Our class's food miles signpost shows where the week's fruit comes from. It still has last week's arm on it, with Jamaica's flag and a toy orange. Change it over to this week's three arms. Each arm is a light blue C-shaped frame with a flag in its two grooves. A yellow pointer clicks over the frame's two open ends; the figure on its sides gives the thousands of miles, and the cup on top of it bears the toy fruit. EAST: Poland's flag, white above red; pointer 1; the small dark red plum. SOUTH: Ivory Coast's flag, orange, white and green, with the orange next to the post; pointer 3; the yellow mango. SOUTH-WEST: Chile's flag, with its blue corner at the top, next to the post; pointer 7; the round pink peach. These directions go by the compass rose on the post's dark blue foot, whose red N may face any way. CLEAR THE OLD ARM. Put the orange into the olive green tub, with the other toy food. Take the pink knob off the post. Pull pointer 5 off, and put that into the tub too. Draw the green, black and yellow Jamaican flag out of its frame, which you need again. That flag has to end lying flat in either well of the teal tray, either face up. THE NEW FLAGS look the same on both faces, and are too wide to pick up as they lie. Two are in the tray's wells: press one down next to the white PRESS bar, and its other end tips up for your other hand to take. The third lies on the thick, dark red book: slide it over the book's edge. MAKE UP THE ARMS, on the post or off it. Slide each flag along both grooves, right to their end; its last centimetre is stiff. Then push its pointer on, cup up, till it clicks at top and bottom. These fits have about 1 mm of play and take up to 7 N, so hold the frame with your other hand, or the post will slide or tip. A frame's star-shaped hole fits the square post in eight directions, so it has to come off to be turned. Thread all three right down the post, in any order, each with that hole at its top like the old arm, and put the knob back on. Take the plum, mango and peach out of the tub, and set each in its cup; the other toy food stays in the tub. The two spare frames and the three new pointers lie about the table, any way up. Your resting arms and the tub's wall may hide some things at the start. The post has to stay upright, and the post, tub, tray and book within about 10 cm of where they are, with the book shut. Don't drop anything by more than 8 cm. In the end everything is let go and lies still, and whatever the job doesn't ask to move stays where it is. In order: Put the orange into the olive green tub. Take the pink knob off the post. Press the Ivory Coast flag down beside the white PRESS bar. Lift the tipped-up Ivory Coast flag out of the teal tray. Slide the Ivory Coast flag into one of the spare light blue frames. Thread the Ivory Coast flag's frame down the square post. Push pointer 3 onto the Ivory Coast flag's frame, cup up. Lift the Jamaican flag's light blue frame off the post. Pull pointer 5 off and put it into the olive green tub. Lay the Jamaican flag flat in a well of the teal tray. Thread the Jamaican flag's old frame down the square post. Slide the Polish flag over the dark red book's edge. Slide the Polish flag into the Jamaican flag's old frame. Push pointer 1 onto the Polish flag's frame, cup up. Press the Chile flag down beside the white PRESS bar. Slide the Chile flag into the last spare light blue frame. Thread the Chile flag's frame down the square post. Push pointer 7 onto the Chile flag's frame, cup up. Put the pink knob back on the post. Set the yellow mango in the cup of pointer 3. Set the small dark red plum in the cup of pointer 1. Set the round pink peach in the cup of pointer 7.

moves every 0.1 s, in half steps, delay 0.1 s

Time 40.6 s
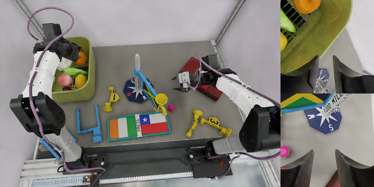C563 R540664346413547512488455588047 L424650383491573567550445567030

R453432512519498493500 L553474430498548504500
R453428509519500493500 L556478424498550502500
R459434509518500495500 L553484430498546502500
R456428505518500495500 L556490426498550500500
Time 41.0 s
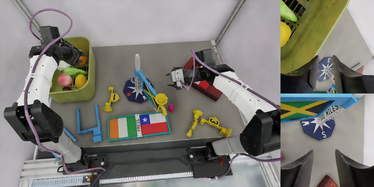C563 R532656347413549512482447583047 L428647375500574567561447559030

R454426503518502497500 L560494420496552500500
R460436501516504497500 L556498428496548500500
R456434495516502499500 L560498422496550500500
R456434495514504499500 L566502419498554498500
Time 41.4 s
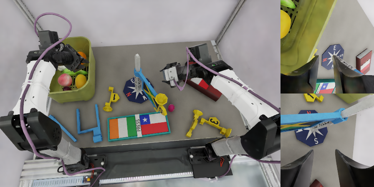C563 R524646346414549513478441577047 L434647365512576564572449547030

R462440497514504499500 L562504428496548498500
R459440491512502499500 L568506423496550496500
R457448487510502499500 L568506421498552494500
R463456487508504501500 L562510424496548494500
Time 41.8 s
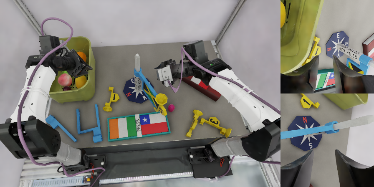C563 R517639344414549513475436573047 L439650355523577559579450535030

R457460481506502500500 L564510421497550492500
R455468479504502498500 L566510419499554492500
R459468483506502498500 L564512425497548490500
R453474478504500498500 L564514417497550490500
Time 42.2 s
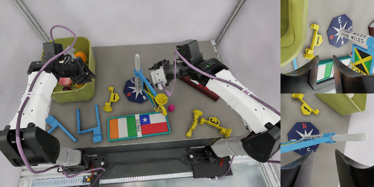C563 R510635340414549511472434570047 L444652347533578553584450523030

R452488476500500496500 L565512415497552488500
R455494479 L560512420497548488500
R452504474499500492500 L561514414495550484500
R452510472499502490500 L561516410495552482500
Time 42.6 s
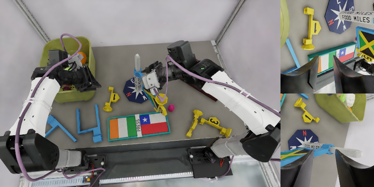C563 R502633333414551507467434567047 L451656336544579543585448507030

R456510477499502490500 L557516414495548482500
R454520472499500488500 L557516408496548480500
R456528471497502486500 L557514406496548478500
R460528471497502486500 L553514408496546476500
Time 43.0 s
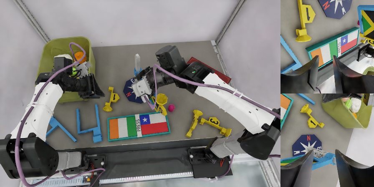C563 R495636327417556503459437566047 L455661325554578532583445494030

R461540465497502482500 L551514404492546473500
R465546465500502480500 L550516401492544469500
R466548467500502478500 L548514401490542469500
R470560468500502474500 L546514401488536467500
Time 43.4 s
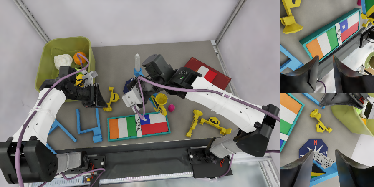C563 R489642320423564498450442564047 L458665315562575521578440484030

R478566470500502472500 L541510407489532465500
R482572469502502470500 L539512407489528465500
R490578469503502466500 L535510414487522463500
R496582470505502464500 L528508424487516463500
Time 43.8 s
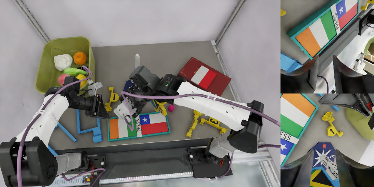C563 R485653313433574494439450562047 L461671303571570508570432478030

R502578476507502466500 L523502438489512463500
R510578479509502465500 L518504449489504463500
R516580477511500463500 L513506459487498463500
R517574481511498467500 L513506467487494465500
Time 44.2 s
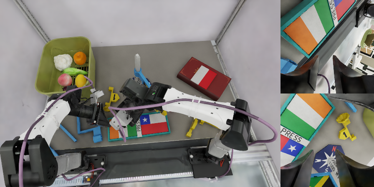C563 R485666307449586493428462559047 L462676295578563502562424480030

R520576479511496467500 L505508480484490467500
R524572480510494469500 L503506490488486469500
R524568480510494469500 L500506498490484471500
R521558484510494475500 L504500498494486473500
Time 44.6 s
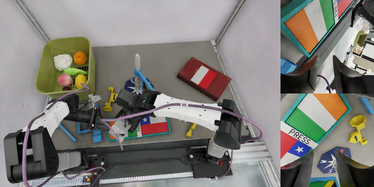C563 R486675302462592494421471555047 L459680293582557503557418490030

R519550487510494477500 L504498502496486476500
R519542489509496481500 L504496504496486476500
R517538491507496483500 L502496506494486477500
R517536489507496484500 L504494504494486477500
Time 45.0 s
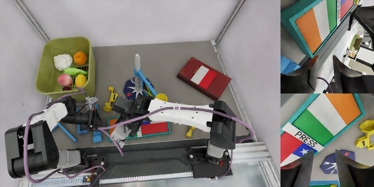C563 R487679300469595495418476552047 L458682293584555506555417495030

R517534491507496484500 L506492504496488480500
R516528495507498488500 L510488503498490480500
R515528493505496488500 L508488503498490480500
R515528493505496488500 L506490502496490480500
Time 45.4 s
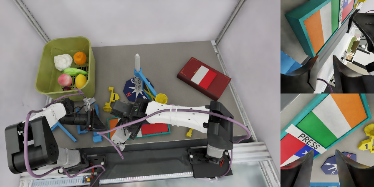C563 R488682299473596495416479549047 L456684294584553509554416499030

R513528491505496488500 L504492502496488480500
R513526491505498488500 L508488503496490480500
R512522495505498490500 L512484501497492482500
R512520499505500492500 L516480501499496482500
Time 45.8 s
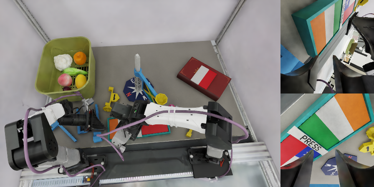C563 R488683298475597495414481548047 L455686295584553511553415502030

R512518501505500492500 L516480499499496482500
R512518501505500492500 L516480499499496482500
R512518501505500492500 L516480499499496482500
R510516499504500494500 L514482497497496484500
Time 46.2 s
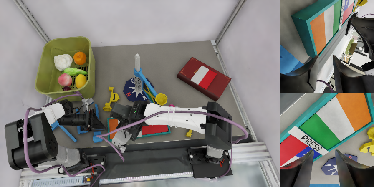C563 R489684298476597495414481547047 L455685295585551512552414502030

R506510500 L512484497497496486500
R500502500 L508486497497498490500
R494496504 L504490496496498494500
R494496502 L502494498
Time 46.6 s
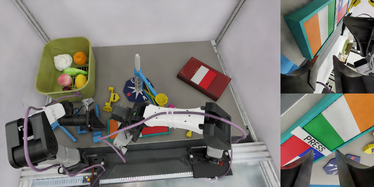C563 R490686297480598497413483547047 L456683295588546513546411503030

R494496502
R494496502
R494496500
R496498500
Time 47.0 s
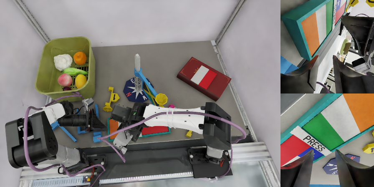C563 R490686298479598497413483547047 L457683295588545513545411504030

R496498500
hold
hold
hold
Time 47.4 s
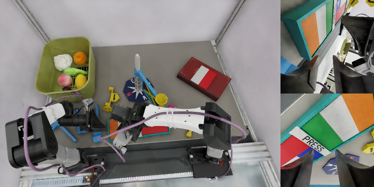C563 R490686298479598497413482547047 L457683295588545513545411504030

R498498500498500500460
R500498500498500500460
R498498500498500500465
R498498500498500500494
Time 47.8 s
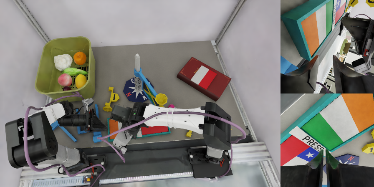C563 R490686298479598497413482547000 L457683295588545513545411504030

hold
hold
hold
R502512496
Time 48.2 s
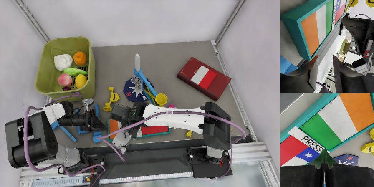C563 R489685298478597497413482547000 L457683295588545513545411505030

R500524494
R500534494
R501544492
R503550492
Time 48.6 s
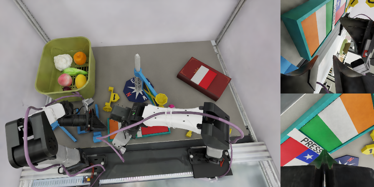C563 R489688298479598497413483547000 L457683295588545513545411505030

R500548494
R498542494
R498530496
R498526496
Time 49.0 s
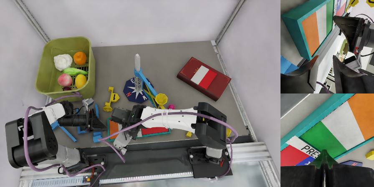C563 R489693297480598496413484547000 L457683294588545513545411505030

R500526496
R502530496
R504532494
R504532494
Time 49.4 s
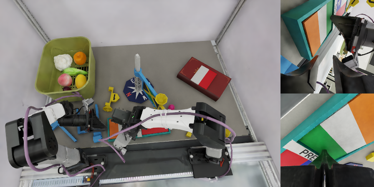C563 R489696297479598497413483547000 L457683294588546513545411505030

R504526494
R504520494
R504516494
R504514494
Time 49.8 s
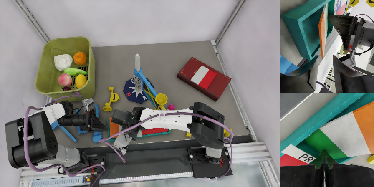C563 R488697297478598497413482547000 L457683294588546513545411505030

R504512496
R502506496
R502506496
R502506496
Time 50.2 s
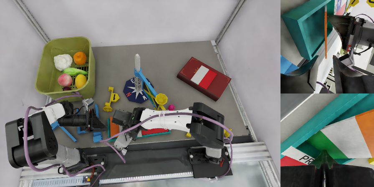C563 R489698297478598497414482547000 L457683295588546513545411504030

R504506496
R504506496
R504506496
R502506496
R502506496
R504506496
R502506496
R502506496 L508504503
R504506496 L514508507502502500500
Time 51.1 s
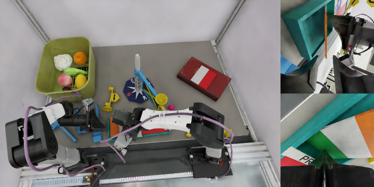C563 R489698297478598497414482547000 L456683295588546513546411504030

R502506496 L521512508
R502506496 L528514506
R502506496 L534516503
R504506496 L536516497
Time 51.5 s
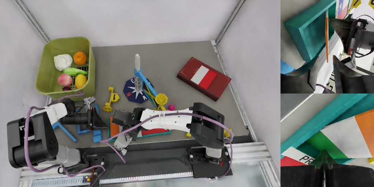C563 R489698297478598497414482547000 L459685297587548513548412501030

R502506496 L536514495494498494500
R504506496 L528508496496498494500
R502506496 L524506498497498492500
R502506496 L525504494497498492500
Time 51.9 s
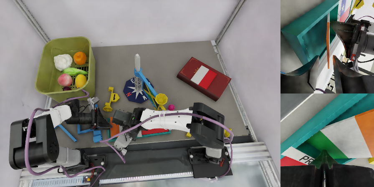C563 R489698297478598497414482547000 L462687298586549513549413502030

R504506496 L529506490497500492500
R504506496 L531506488497500492500
R502506496 L529504490497500490500
R504506496 L523500492497498490500
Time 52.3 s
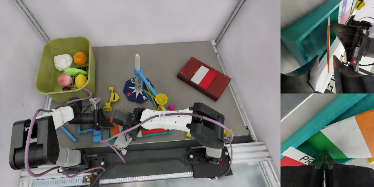C563 R489698297478598497414482547000 L464688298586549512549413502030

R504506496 L517498491497498490500
R504506496 L515496489497500490500
R502506496 L513496487497500490500
R502506496 L513496485497502490500
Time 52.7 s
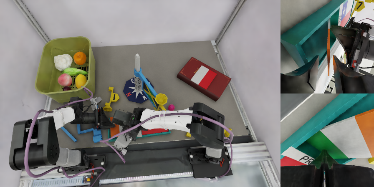C563 R489698297478598497414482547000 L465689299586549513549413503030

R502506496 L513496483497502490500
R504506496 L511496485497502492500
R502506496 L509496491496502494500
R502506496 L504496496
